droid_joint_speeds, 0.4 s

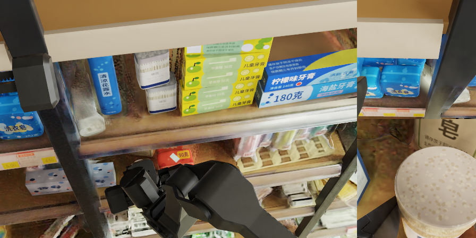R joints 40 172 85 47 24 17, 447 59 -237, 80 14 -59, 19 -98 2, 43. L joints 0 69 73 -43 0 -1, 354 230 286, 78 0 -63, 1 -100 1, 85. Camera -33 45 731, 54 -8 -84, -15 -99 0

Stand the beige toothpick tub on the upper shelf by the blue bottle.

[0.11, -0.28, -0.67, 0.39, -0.01, -0.01, 0.62, 0.00, 0.00, 0.00, 0.00, 0.00, 0.00, 0.01]
